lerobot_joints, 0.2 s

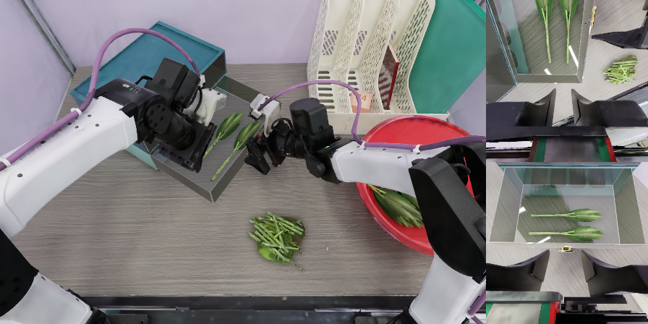R joints 29 110 60 17 -25 -15, 400 -13 73, 46 74 -49, 84 -54 -1, 71. L joints -28 98 82 -51 3 3, 322 126 143, 31 -24 -92, -53 -85 4, 30. Camera -7 4 707, 50 2 -86, 1 -100 -2
{"right_j1.pos": 28.6, "right_j2.pos": 110.3, "right_j3.pos": 60.4, "right_j4.pos": 17.0, "right_j5.pos": -24.9, "right_j6.pos": -15.1, "right_grip.pos": 82, "left_j1.pos": -28.2, "left_j2.pos": 97.6, "left_j3.pos": 81.7, "left_j4.pos": -51.4, "left_j5.pos": 3.0, "left_j6.pos": 2.8, "left_grip.pos": 35}

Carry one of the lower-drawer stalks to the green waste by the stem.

{"right_j1.pos": 26.0, "right_j2.pos": 100.7, "right_j3.pos": 56.3, "right_j4.pos": 9.0, "right_j5.pos": -27.0, "right_j6.pos": -19.5, "right_grip.pos": 83, "left_j1.pos": -29.3, "left_j2.pos": 103.8, "left_j3.pos": 84.4, "left_j4.pos": -46.7, "left_j5.pos": 3.8, "left_j6.pos": 1.2, "left_grip.pos": 35}
